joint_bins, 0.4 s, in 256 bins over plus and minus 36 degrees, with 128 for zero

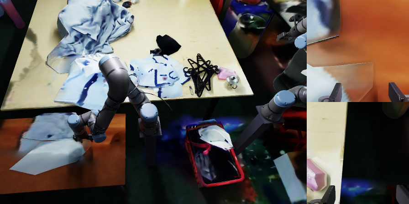R joints -73 -54 -112 -79 83 14, 371 -536 490, 46 -1 -89, 1 -100 2, 87. L joints 22 -109 -129 -31 91 113, -48 943 51, 0 0 -100, -2 -100 0, 69. Camera -671 527 1400, 56 -7 -83, -12 -99 0

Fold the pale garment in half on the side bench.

128 128 128 128 128 128 255 128 120 121 143 128 129 144
